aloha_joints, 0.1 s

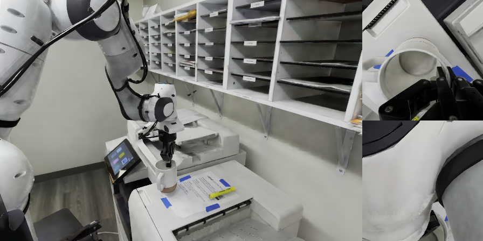R joints 8 27 5 -120 -7 147 80, 572 127 106, 1 -1 -100, 89 45 0, 8. Camera -6 -462 586, 70 63 -33, 66 -75 -1
[0.132, 0.465, 0.088, -2.091, -0.114, 2.568, 1.388, 0.09]

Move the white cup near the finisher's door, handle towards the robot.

[0.164, 0.407, 0.060, -2.155, -0.051, 2.574, 1.587, 0.00]
